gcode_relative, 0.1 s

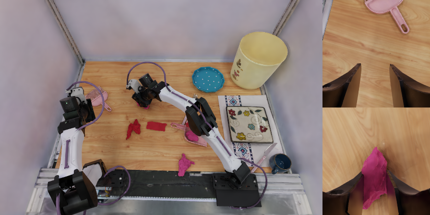R 416 153 25, 23 61 -76, 94 -34 1, 32. L 271 390 149, 73 19 -66, 26 -97 0, 43. Camera -166 12 966, 51 3 -86, 2 -100 -2

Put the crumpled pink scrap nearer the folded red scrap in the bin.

T1 G91 G1 X-1.4 Y-12.8 Z12.6 A-0.6 B0.4 C-1.4 S24.9
T2 G91 G1 X0.0 Y0.0 Z0.0 A0.0 B0.0 C0.0 S42.1
